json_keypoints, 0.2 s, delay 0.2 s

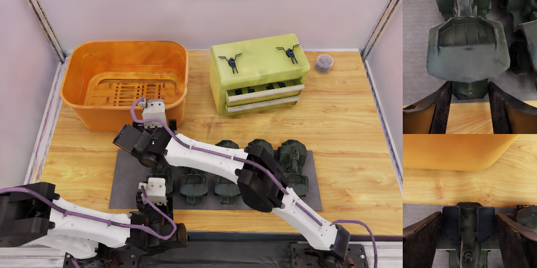R 319 161 92, 79 1 -61, 3 -100 1, 63. L 150 156 42, 91 -4 -41, -5 -100 -1, 43. Camera -183 21 969, 51 2 -86, 1 -100 -1
{"right": {"points": [223.9, 159.1, 165.1, 317.7, 202.0, 91.1, 319.9, 119.2, 92.2]}, "left": {"points": [41.1, 160.5, 91.1, 149.0, 124.8, 41.4, 151.8, 187.5, 42.2]}}

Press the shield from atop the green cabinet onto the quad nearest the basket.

{"right": {"points": [223.4, 160.0, 165.4, 316.5, 211.9, 90.2, 319.3, 109.9, 92.6]}, "left": {"points": [41.0, 160.5, 91.1, 149.1, 131.6, 41.5, 151.5, 180.3, 42.1]}}
